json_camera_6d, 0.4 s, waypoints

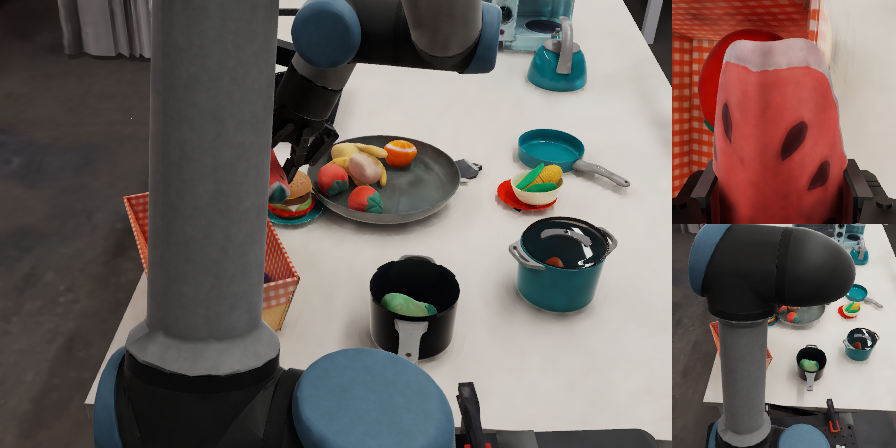R -91 -72 1122, -44 77 47, 83 14 55, 43. Camera 737, 0 -82 -57
{"arm": {"position": [-0.091, -0.072, 1.122], "rotation": [-0.355, -0.625, 0.696, 0.825, 0.140, 0.547], "gripper": 0.043}}

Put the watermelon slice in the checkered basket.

{"arm": {"position": [-0.197, -0.022, 1.062], "rotation": [-0.344, -0.662, 0.665, 0.808, 0.151, 0.569], "gripper": 0.003}}
